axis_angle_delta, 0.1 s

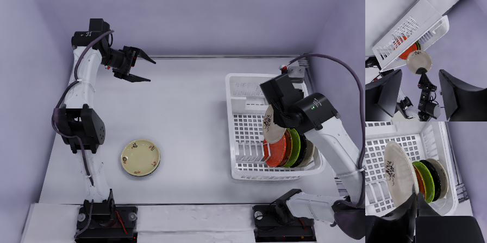R 248 -280 292, 64 -41 -66, -26 -91 31, 4. L 434 159 286, 23 -69 -69, 76 -32 57, 55. Camera -161 48 968, 50 -1 -87, -1 -100 0

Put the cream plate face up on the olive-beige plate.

right position: 1.2 3.9 4.7; rotation: 0.98 0.01 0.20 10.3; gripper: 0.0
left rotation: -0.76 0.05 -0.65 0.1; gripper: 5.5
